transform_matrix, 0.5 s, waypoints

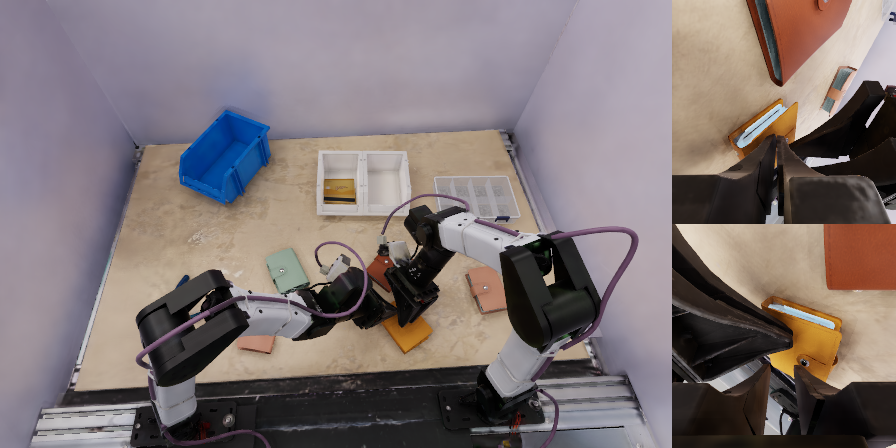R 181 -155 49, -31 44 -84, 41 -73 -54, 25. L 205 -126 33, 38 -65 -66, 35 -56 75, 0. Camera -90 3 864, 54 -2 -84, -5 -100 -1
right matrix: 0.857 0.408 -0.315 0.181 0.513 -0.735 0.444 -0.155 -0.050 -0.542 -0.839 0.049; gripper: 0.025
left matrix: 0.857 0.350 0.380 0.205 0.516 -0.563 -0.645 -0.126 -0.012 0.749 -0.663 0.033; gripper: 0.000

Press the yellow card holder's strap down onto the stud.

right matrix: 0.863 0.420 -0.280 0.192 0.504 -0.750 0.429 -0.157 -0.030 -0.511 -0.859 0.038
left matrix: 0.861 0.355 0.365 0.203 0.509 -0.583 -0.633 -0.124 -0.012 0.731 -0.683 0.029
